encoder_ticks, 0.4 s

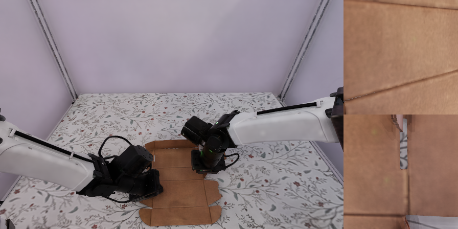R joints 52 117 78 -40 6 49, 269 -84 25, 21 8 -97, 4 -100 -7, 20. L joints -57 102 41 9 4 -65, 203 59 15, 27 -56 -79, 2 -81 58, 0. Camera -91 8 578, 77 2 -64, 2 -100 -2
2637,3377,2936,1591,2116,2607,20,1399,3209,2515,2147,2099,1303,0

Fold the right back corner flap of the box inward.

2644,3380,2949,1567,2137,2610,12,1399,3209,2515,2147,2099,1303,0
